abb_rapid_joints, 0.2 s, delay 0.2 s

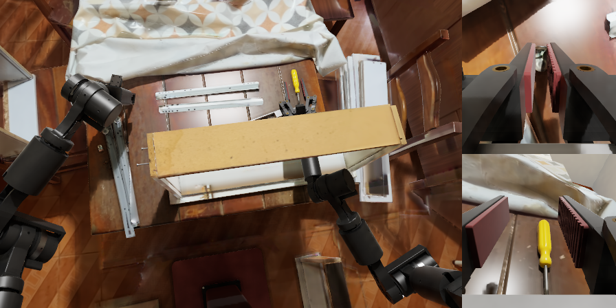R joints -89 96 91 -110 -39 43 32, 672 -280 82, 96 -11 -26, -3 -96 26, 44. L joints 23 77 -56 -52 -41 79 -27, 708 235 42, 34 -11 -93, -30 -95 0, 10. Camera 259 60 994, 23 -12 -97, -15 -99 8
T_ROB_R: MoveAbsJ [-89.0,96.3,90.7,-110.1,-38.5,43.0,32.4], vmax, fine, tool0;
T_ROB_R: g_MoveTo 43.6;
T_ROB_L: MoveAbsJ [22.8,76.8,-56.4,-51.8,-41.5,78.9,-26.8], vmax, fine, tool0;
T_ROB_L: g_MoveTo 9.8;

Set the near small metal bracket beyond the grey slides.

T_ROB_R: g_MoveTo 45.5;
T_ROB_L: MoveAbsJ [16.2,82.9,-54.7,-34.4,-42.1,70.9,-21.4], vmax, fine, tool0;
T_ROB_L: g_MoveTo 0.0;
